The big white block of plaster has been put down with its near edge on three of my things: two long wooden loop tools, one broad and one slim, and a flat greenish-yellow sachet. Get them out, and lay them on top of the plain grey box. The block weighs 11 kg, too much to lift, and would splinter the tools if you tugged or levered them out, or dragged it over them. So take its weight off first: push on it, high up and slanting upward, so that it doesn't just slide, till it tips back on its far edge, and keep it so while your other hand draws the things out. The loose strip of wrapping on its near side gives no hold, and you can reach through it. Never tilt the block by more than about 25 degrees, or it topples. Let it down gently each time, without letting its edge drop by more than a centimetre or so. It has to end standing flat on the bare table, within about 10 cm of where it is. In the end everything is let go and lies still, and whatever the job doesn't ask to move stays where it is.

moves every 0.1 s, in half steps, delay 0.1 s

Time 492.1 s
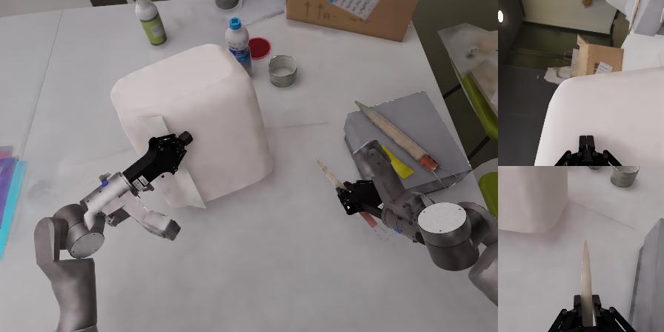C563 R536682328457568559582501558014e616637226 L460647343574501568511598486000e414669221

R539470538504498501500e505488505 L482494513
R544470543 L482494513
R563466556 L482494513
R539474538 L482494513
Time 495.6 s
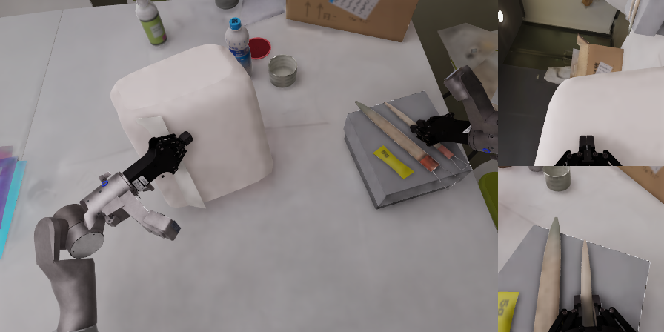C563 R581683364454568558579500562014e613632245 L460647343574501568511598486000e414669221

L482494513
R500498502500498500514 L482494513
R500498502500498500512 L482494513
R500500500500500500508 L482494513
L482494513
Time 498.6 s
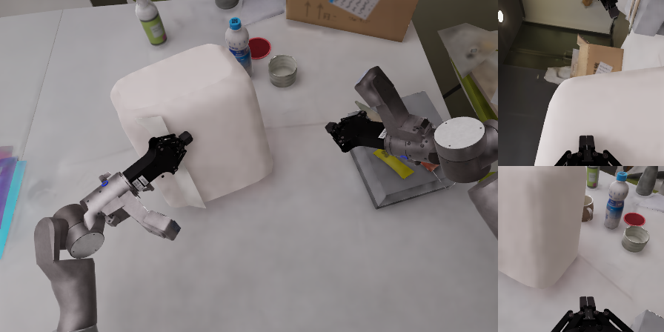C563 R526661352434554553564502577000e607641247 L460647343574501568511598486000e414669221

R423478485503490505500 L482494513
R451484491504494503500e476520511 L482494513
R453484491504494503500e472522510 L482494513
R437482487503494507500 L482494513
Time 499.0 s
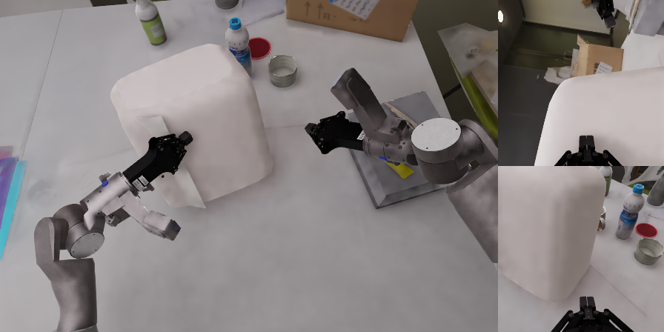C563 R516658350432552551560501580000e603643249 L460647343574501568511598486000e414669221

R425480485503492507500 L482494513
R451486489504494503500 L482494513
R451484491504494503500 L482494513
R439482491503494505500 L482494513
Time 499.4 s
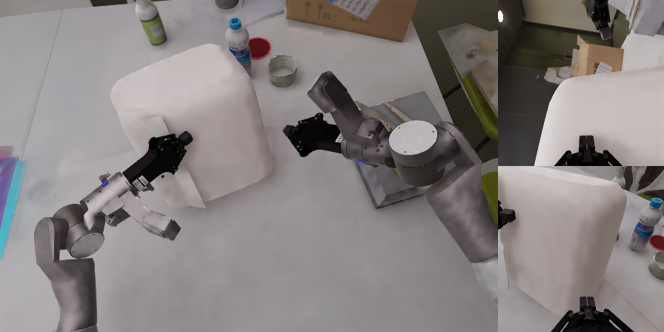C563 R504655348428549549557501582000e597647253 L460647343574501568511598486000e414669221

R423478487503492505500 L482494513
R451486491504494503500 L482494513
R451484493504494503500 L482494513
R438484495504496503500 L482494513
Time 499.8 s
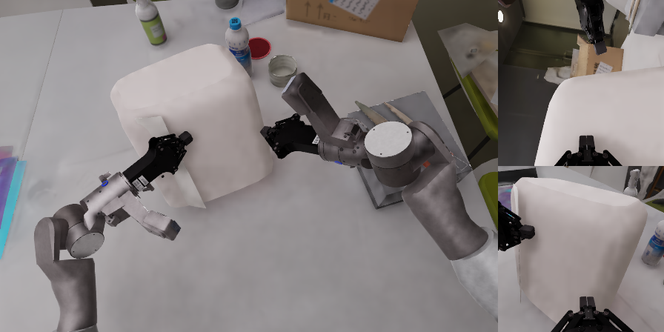C563 R493652346425546547553501585000e591649256 L460647343574501568511598486000e414669221

R428480491503494505500 L482494513
R453486493 L482494513
R463488505 L482494513
R464490513 L482494513
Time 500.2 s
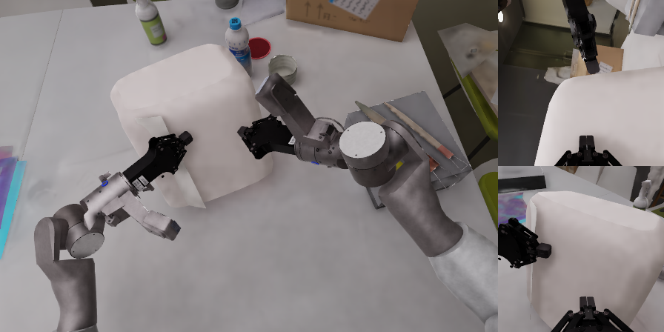C563 R482649345423544546551500586000e584650260 L460647343574501568511598486000e414669221

R462488511 L482494513
R470490510 L482494513
R480490511 L482494513
R490490515 L482494513
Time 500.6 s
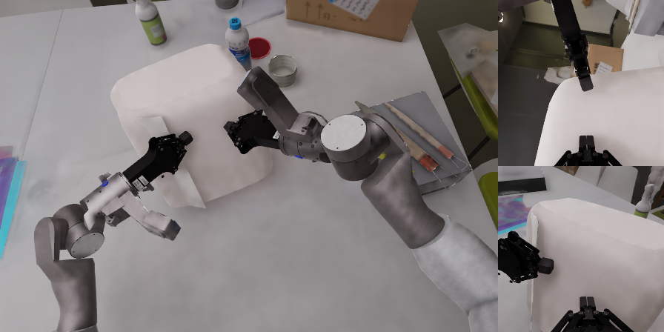C563 R476647347422544546551500586000e579650263 L460647343574501568511598486000e414669221

R497494510 L482494513
R497496508 L482494513
R495496509 L482494513
R494494511 L482494513
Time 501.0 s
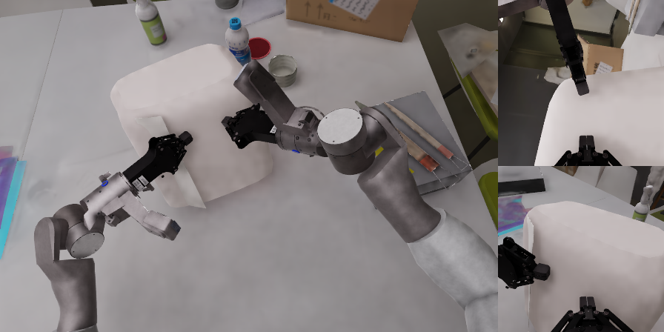C563 R475646349423544546551500586000e578649265 L460647343574501568511598486000e414669221

R493492509 L482494513
R495494509 L482494513
R495494507 L482494513
R497496506 L482494513
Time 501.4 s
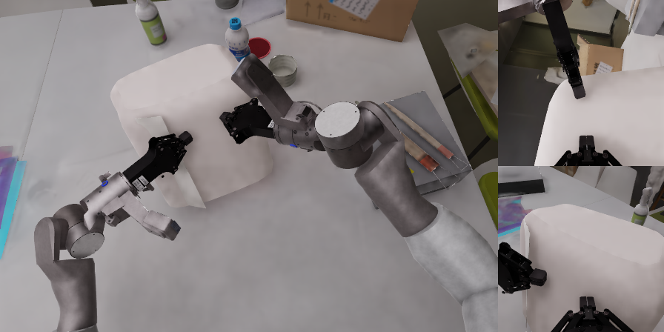C563 R474645351423544546551500586000e577648267 L460647343574501568511598486000e414669221

R497498504 L482494512
L484494512
L484496512
L484496512
L484496510
L484496510
L484496512
R500498502 L484496510
R502498500 L485496506
R504498501 L487498504
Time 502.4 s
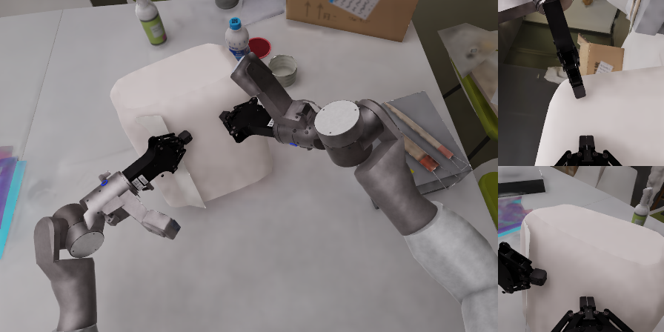C563 R474645351422544545551500586000e577647267 L460646344573501568511598486000e414669221

R506498499 L488500502
R508498499 L488500500
R508498501 L488500500
R510498499 L488500498
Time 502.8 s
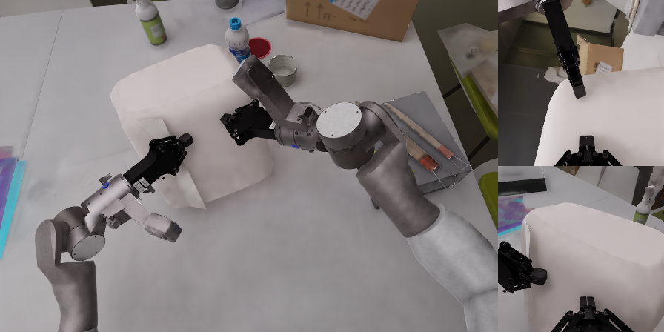C563 R475646350422544544550501587000e578648266 L460647342573501568511598486000e415669219

R510498499 L490502497
R510500498 L490504497
R510500498 L491504495
R512500498 L493504495
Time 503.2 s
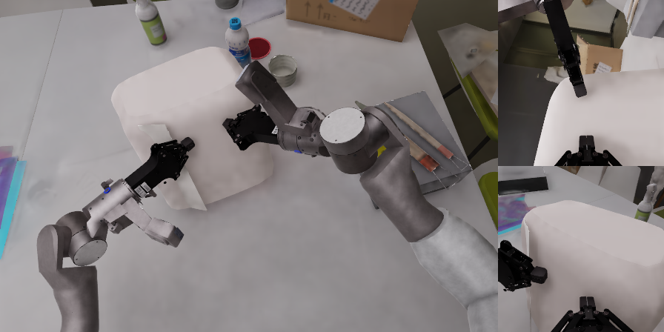C563 R476647347422545544550501587000e579649265 L461648340573501568511598486000e415670217

R512500498 L493504495
R512498498 L491502495
R512498498e515496494 L491502495
R512498500e517496494 L491502495
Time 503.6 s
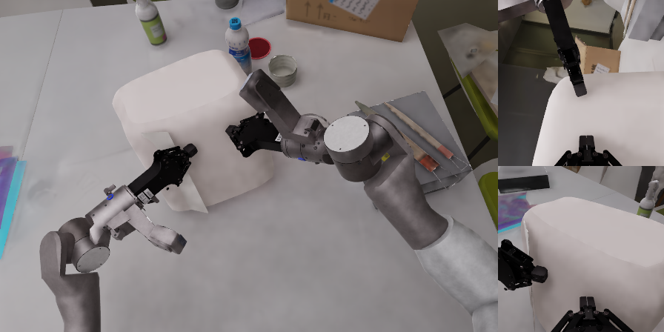C563 R477649345422545544549502587000e581650263 L462650338573502568511598486000e416670214

R512498502 L490500497
R512498502 L490500497
R512498502 L490500497
R512498502 L490500497
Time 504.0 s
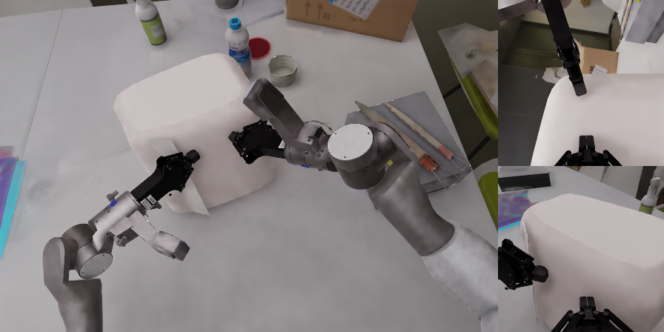C563 R478650342422545543549502587000e584650261 L463651335573502568511598486000e417670212

R512496502 L490500497
R512496502 L490498497
R512496504 L490498497
R512494504 L490498499
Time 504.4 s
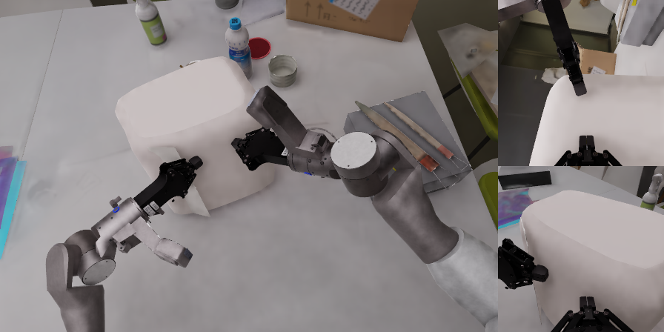C563 R479652339422545543549502587000e585651258 L465653333573502568510598486000e418671209

R511494506 L488498498
R511494506504504501500 L488496498
R511494506504504501500 L488496500
R511492508506504501500 L488494500
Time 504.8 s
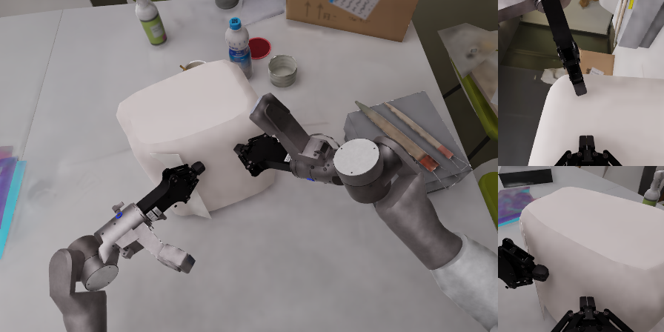C563 R480654337422546543549502587000e587651257 L465655331573502568510598485000e418671207

R511492508506504503500 L488494500
R511490510506504503500 L488494502
R511490510506506501500 L488492502
R511490510506506501500 L485492504
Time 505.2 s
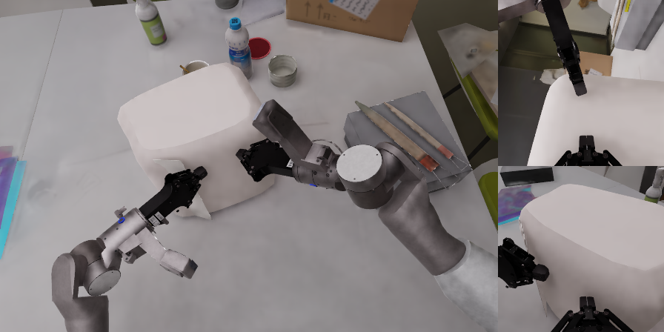C563 R481655335422546542549502587000e588652255 L466656329573503568510598485000e419671205

R511488510506504501500 L485492504
R510488512506504503500 L485490504503496496500
R510486514506504503500 L485490504503494496500
R510486514506504503500 L485490506503494496500
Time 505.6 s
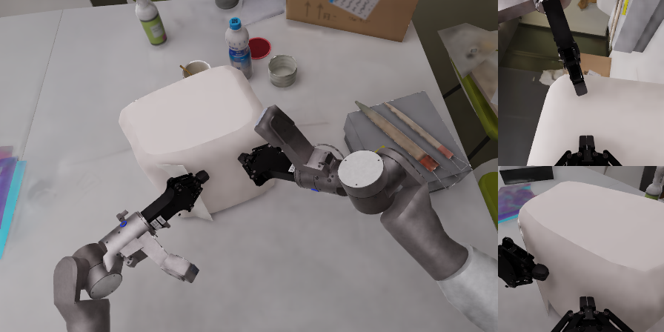C563 R482657334422546542549502587000e589652253 L467658327574503567510598485000e419671203

R508486513508504501500 L485490506502494498500
R508484513508504501500 L485490508502494498500
R508482515508504503500 L483488508503494496500
R506484511508506503500 L487490506503494496500
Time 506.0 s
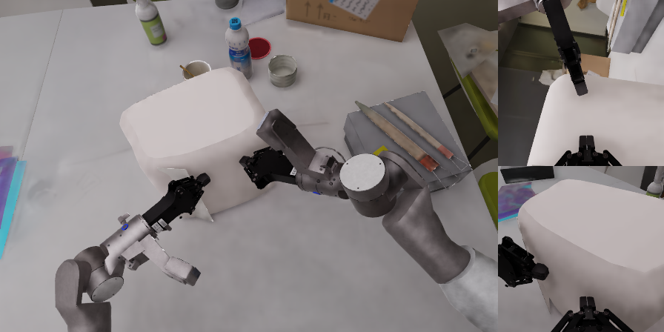C563 R483658333422546542549503587000e590653252 L467659326574503568510598485000e420671202

R503486508506506501500 L489492504502494498500
R503484508506504501500 L489490504
R501488506 L492492503
R502490502 L496496501
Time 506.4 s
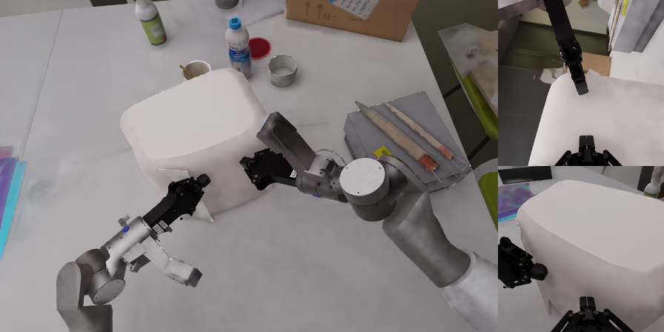C563 R483658332423546544550501586000e590653251 L467658326573502569511598485000e421671201

R500494500 L498500500
R499498496 L501500496
R499502492 L503502494
R499500494 L503502496
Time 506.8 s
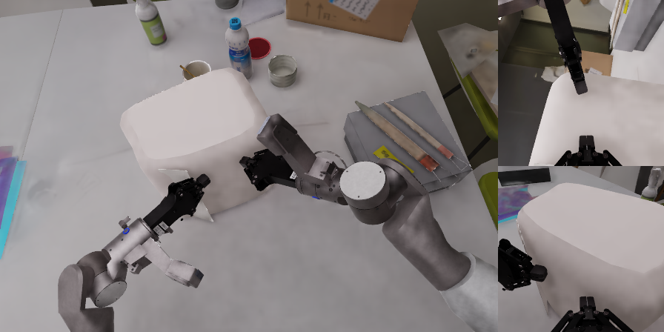C563 R483657332423544546551500586000e590654250 L467658325572502570511598486000e422671200

hold
hold
hold
R503498490 L506500489
R509498479 L509500477
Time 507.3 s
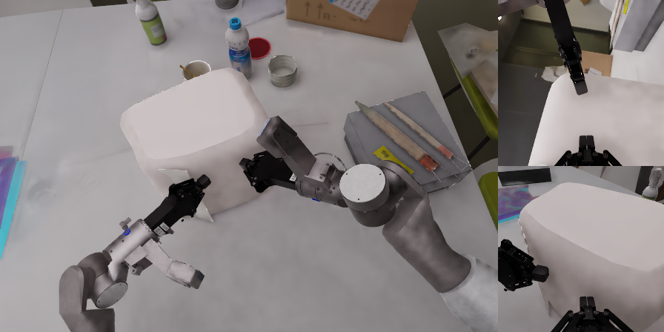C563 R483657331423544546551500586000e591654249 L468659325572501570511598486000e422671199

R519500468 L505500464
R526498463 L500500456
R541494470500500500540 L485502451500500500540
R547490481500500500540 L474502456500500500540
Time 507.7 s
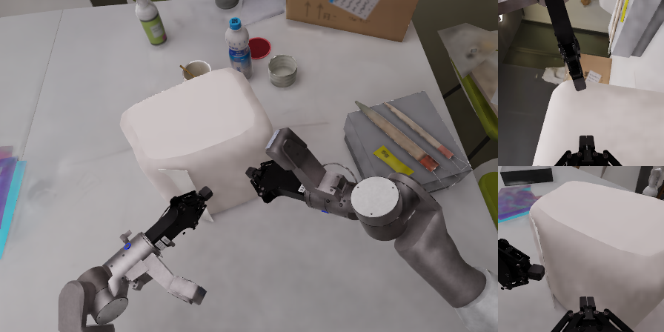C563 R487656325423544546551500586005e595653244 L469658317572501570512598486004e423670192

R544490488500500500540 L471502463500500500540
R523494493500500500540 L483502479500500500540
R520496499500500500528 L484502487500500502529
R522496501500500500514 L479500489500500500516
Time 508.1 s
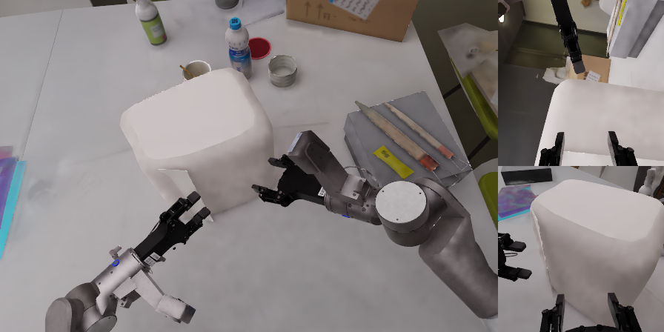C563 R494655323423544546551500586061e601651240 L464659311572501570512598486060e421667186

R524496504 L477500489
R518498503 L481502491e473488490
R516498502 L485502494e471488492
R512498502 L491502493
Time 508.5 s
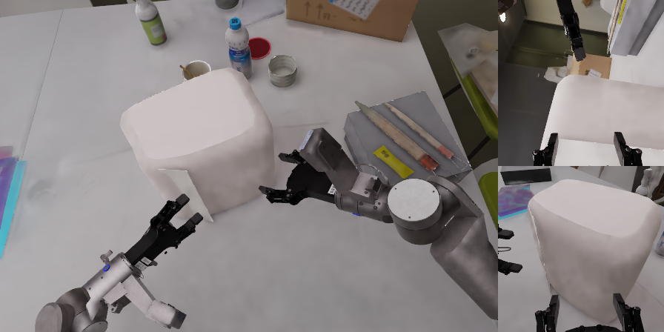C563 R498654324423544546551500586069e604649239 L460658310572500570512598487069e418666184

R512500502 L493502493
R510500501 L491500495
R512500502 L488500496
R510500501 L488500496
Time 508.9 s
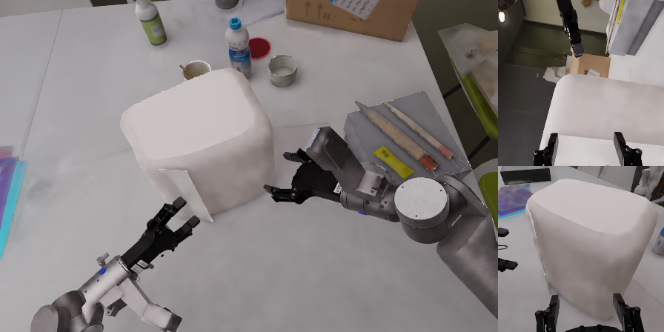C563 R500654324423544546551500586069e605648238 L459659308572501570512598486069e416665182

R506500503 L492500497e484492496
Le486494498
hold
hold
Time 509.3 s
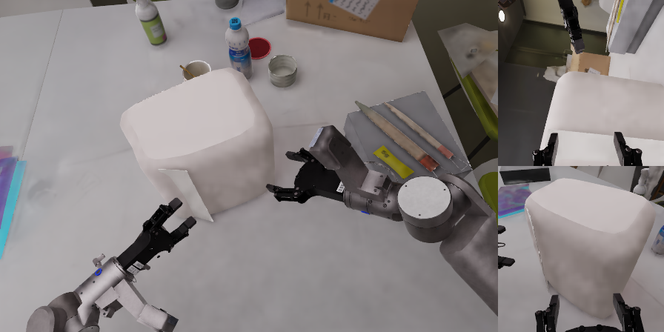C563 R501654324423544546551500586069e606647237 L457659308572501570512598486069e414664182

hold
hold
hold
hold
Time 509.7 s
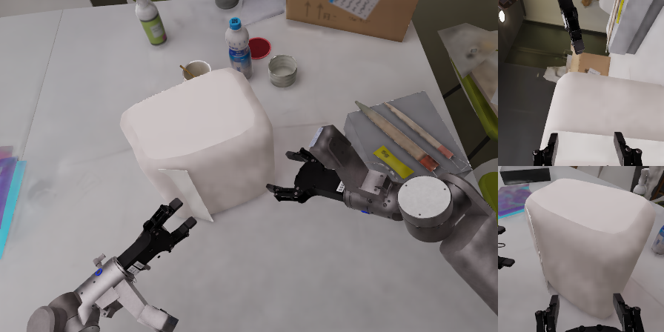C563 R501654324423544546551500586069e606647237 L458658308572501570512598486069e414664182

hold
hold
hold
hold
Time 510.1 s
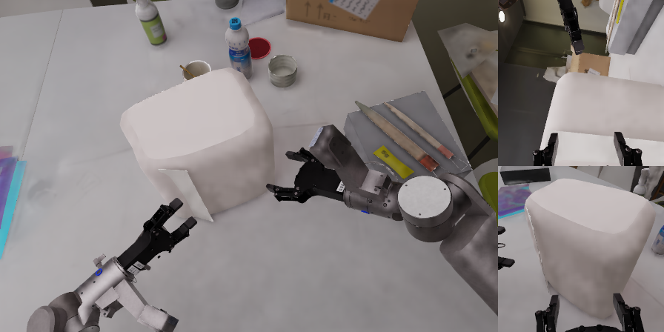C563 R501654324423544546551500586069e606647237 L458659308572501570512598486069e414664182

hold
hold
hold
hold
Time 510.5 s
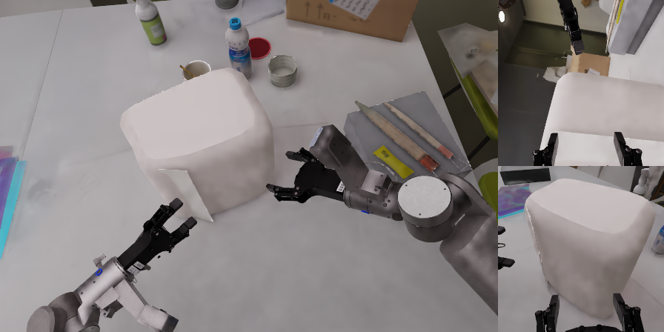C563 R501654324423544546551500586069e606647237 L458659308572501570512598486069e414664182

done
